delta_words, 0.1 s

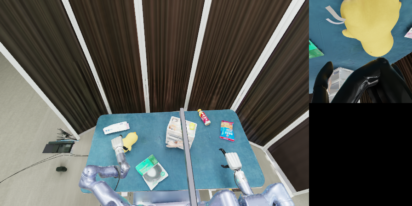R 442 1099 391, -54 75 38, -6 -49 87, 97, tips -22 72 135, -27 154 137, -33 83 83, -47 78 71, -63 78 62. L -266 1134 522, 44 82 38, -47 -15 87, 95, tips 18 72 135, 27 152 137, 35 82 82, 45 77 65, 61 80 55. Camera 1289, -2 78 63, 100 3 0

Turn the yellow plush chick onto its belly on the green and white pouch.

L right 9 down 11 away 31 tipnear 4 ccw 5
